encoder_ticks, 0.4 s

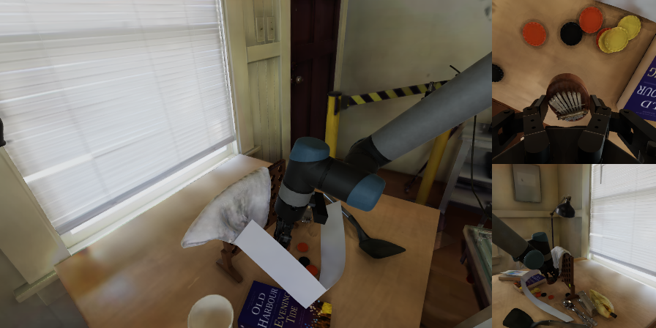R joints -205 -66 113 -151 -83 154, 611 -100 76, 27 1 -96, -4 100 0, 52. Camera 567 374 581, 20 -86 -48, -98 -17 -10
-282,1298,3334,328,1105,3801,52

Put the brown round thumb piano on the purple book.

-262,1119,3486,357,1070,4123,12
